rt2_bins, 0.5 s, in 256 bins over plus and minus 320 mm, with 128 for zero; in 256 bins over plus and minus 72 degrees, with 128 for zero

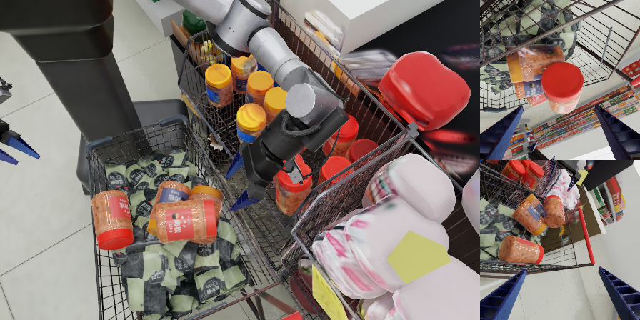R 317 -52 357, 45 83 -33, 57 1 82, 103. L 404 395 286, 31 -60 -74, 94 6 35, 103. Camera 781 389 1142, -47 3 -88, 8 100 -1

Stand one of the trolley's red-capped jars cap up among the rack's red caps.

0 128 128 128 128 128 128 0 130 125 126 128 128 128 0
